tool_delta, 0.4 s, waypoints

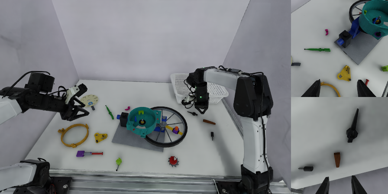R 343 579 555, 32 95 -3, 37 -10 93, 34. L -263 456 428, 60 67 43, 57 1 -82, 48. Camera 666, 2 66 75, 100 -2 0

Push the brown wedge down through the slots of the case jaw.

R491496528507498493501 L500500500500500500499
